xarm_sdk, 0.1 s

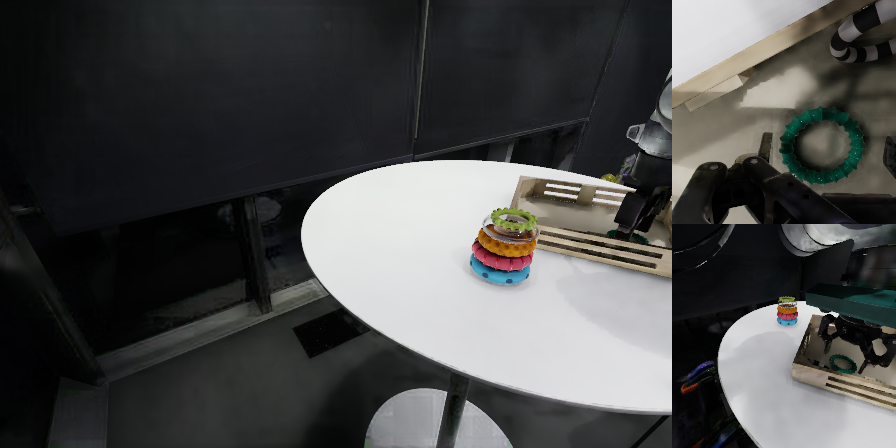R 470 -206 19, -1 0 -100, 1 100 0, 81. Camera 284 561 360, 77 -43 -47, -51 -86 -4
arm.set_servo_cartesian([470.2, -206.2, 18.8, 179.7, -0.4, 179.6])
arm.set_gripper_position(781)

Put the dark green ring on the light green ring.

arm.set_servo_cartesian([474.7, -208.8, 14.0, 179.9, -0.4, 179.9])
arm.set_gripper_position(778)
